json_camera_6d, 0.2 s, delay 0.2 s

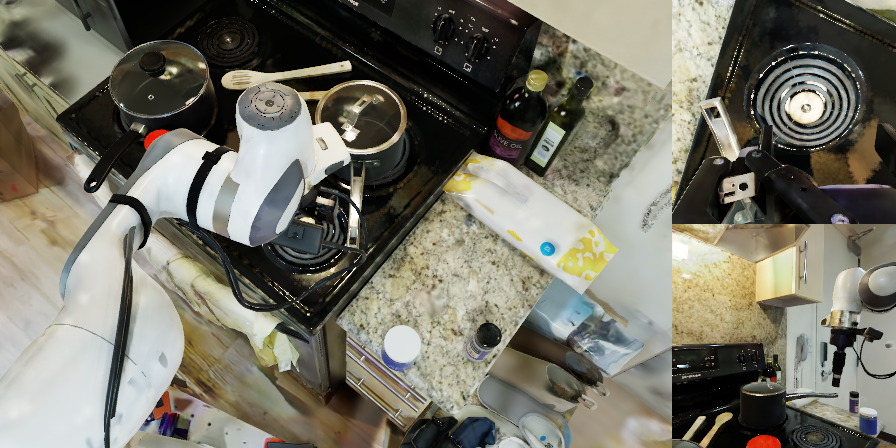R -65 -13 938, 2 34 94, -96 -25 11, 76. Camera 1003, -1 -45 -89
{"arm": {"position": [-0.065, -0.013, 0.938], "rotation": [-0.278, 0.905, -0.321, -0.960, -0.254, 0.114], "gripper": 0.076}}

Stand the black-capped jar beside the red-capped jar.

{"arm": {"position": [-0.008, 0.021, 0.923], "rotation": [-0.242, 0.923, -0.298, -0.970, -0.218, 0.112], "gripper": 0.076}}
